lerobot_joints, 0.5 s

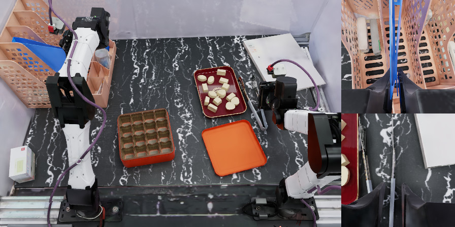R joints 0 88 34 22 -3 -1, 394 -297 58, 85 5 -52, 6 -100 1, 25. L joints -4 129 129 -73 -64 -78, 486 408 196, 19 88 -43, 98 -16 10, 8. Camera -222 25 929, 53 2 -85, 0 -100 -3
{"right_j1.pos": 0.2, "right_j2.pos": 88.0, "right_j3.pos": 34.0, "right_j4.pos": 22.4, "right_j5.pos": -3.3, "right_j6.pos": -1.5, "right_grip.pos": 27, "left_j1.pos": -4.3, "left_j2.pos": 129.4, "left_j3.pos": 128.9, "left_j4.pos": -73.3, "left_j5.pos": -64.3, "left_j6.pos": -78.0, "left_grip.pos": 9}

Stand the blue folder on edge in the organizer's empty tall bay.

{"right_j1.pos": 0.4, "right_j2.pos": 96.1, "right_j3.pos": 34.1, "right_j4.pos": 28.2, "right_j5.pos": -3.1, "right_j6.pos": -1.4, "right_grip.pos": 28, "left_j1.pos": -2.5, "left_j2.pos": 136.3, "left_j3.pos": 128.4, "left_j4.pos": -68.6, "left_j5.pos": -59.0, "left_j6.pos": -78.9, "left_grip.pos": 0}
